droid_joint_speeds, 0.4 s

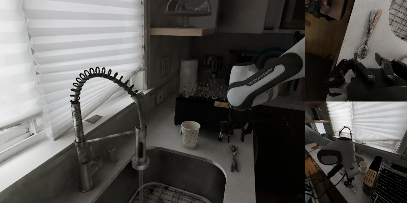R joints -54 -8 11 -141 -4 135 27, 333 -336 74, -5 -10 -99, 92 38 -8, 53. Camera 321 529 557, 41 -84 -36, -90 -44 0

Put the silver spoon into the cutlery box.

[-0.01, 0.15, 0.00, -0.05, -0.06, 0.20, 0.05, 0.38]
